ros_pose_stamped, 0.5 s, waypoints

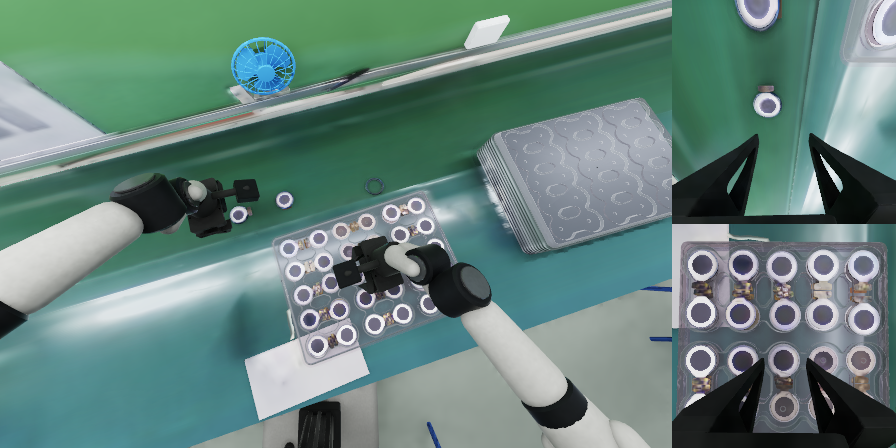R 388 -110 26, -16 44 -88, 94 33 0, 52. L 509 203 47, 0 1 -100, -94 -33 0, 61. Camera 348 -59 589, 26 0 -97, 0 -100 0
right_pose: {position: {x: 0.3880, y: -0.1099, z: 0.0264}, orientation: {x: -0.561, y: -0.791, z: -0.139, w: 0.199}}
right_gripper: {position: 0.0516}
left_pose: {position: {x: 0.5093, y: 0.2027, z: 0.0466}, orientation: {x: -0.816, y: 0.578, z: 0.003, w: 0.001}}
left_gripper: {position: 0.0608}

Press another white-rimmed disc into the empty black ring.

right_pose: {position: {x: 0.3860, y: -0.1079, z: 0.0204}, orientation: {x: -0.559, y: -0.792, z: -0.141, w: 0.200}}
left_pose: {position: {x: 0.5087, y: 0.2017, z: 0.0474}, orientation: {x: -0.818, y: 0.575, z: 0.002, w: 0.002}}
left_gripper: {position: 0.0620}
